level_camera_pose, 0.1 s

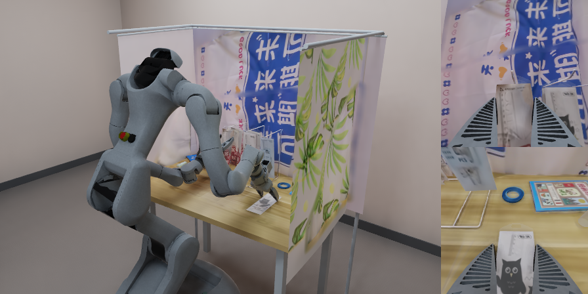R 245 898 1741, 35 79 51, 82 1 -57, 78. L 30 679 2004, 56 -28 78, 82 0 -58, 72. Camera 915, 0 34 94, 100 0 0
R561724685535579551582501443078 L507670751556472578582500442072

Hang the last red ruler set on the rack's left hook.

R562725685535579551582500443079 L507670751555472578582500442068
